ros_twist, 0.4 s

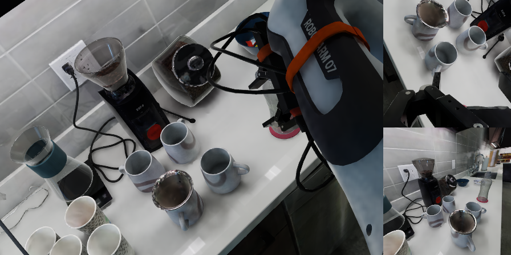R 425 144 327, 5 68 -73, 83 38 41, 74. Camera -1 -1 846, 54 39 -75, 23 -92 -31

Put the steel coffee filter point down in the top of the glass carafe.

twist: {linear: {x: -0.110, y: 0.170, z: -0.135}, angular: {x: -0.35, y: -0.54, z: 0.67}}
gripper: {position: 0.050}
